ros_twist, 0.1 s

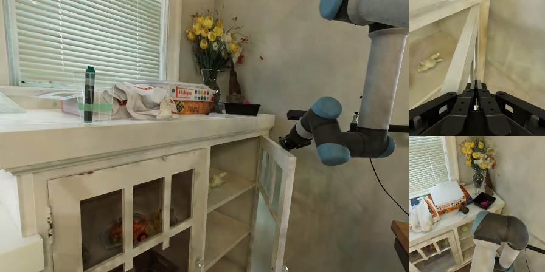R 449 -470 277, 38 -69 -62, -87 -49 0, 1. Camera 389 492 466, 40 -90 -17, -91 -42 6

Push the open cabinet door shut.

twist: {linear: {x: 0.174, y: 0.064, z: 0.001}, angular: {x: -0.13, y: -0.07, z: 0.47}}
gripper: {position: 0.000}
